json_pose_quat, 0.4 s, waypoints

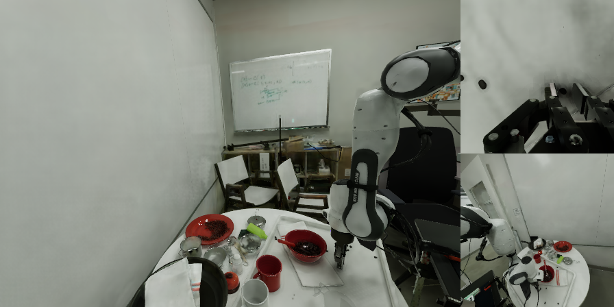R 412 -139 18, -1 0 -100, 11 99 0, 22. Camera 394 566 632, 56 -79 -24, -82 -56 -8
{"arm": {"position": [0.412, -0.139, 0.018], "rotation": [0.004, -0.056, -0.998, 0.001], "gripper": 0.022}}

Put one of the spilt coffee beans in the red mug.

{"arm": {"position": [0.413, -0.138, 0.018], "rotation": [0.003, -0.054, -0.999, 0.000], "gripper": 0.000}}
